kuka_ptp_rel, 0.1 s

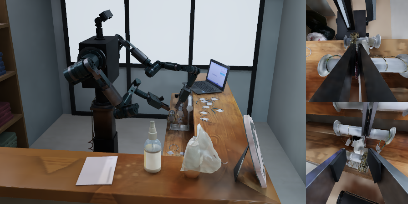R joints -63 109 14 -79 -31 77 67, 412 132 -49, 82 22 -52, 25 -97 -1, 36. L joints -143 -105 137 -46 -48 111 134, 479 128 -38, -44 -2 -90, 1 100 -3, 2. Camera 518 -1837 712, -10 93 -34, 99 10 0

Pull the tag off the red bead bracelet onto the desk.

R: PTP_REL {A1 0.06, A2 0.34, A3 0.07, A4 0.42, A5 -0.04, A6 -0.03, A7 -0.01}
R: GRIP(36.4)
L: PTP_REL {A1 -0.56, A2 0.53, A3 1.79, A4 0.32, A5 -2.32, A6 -0.87, A7 -0.28}
L: GRIP(0.0)
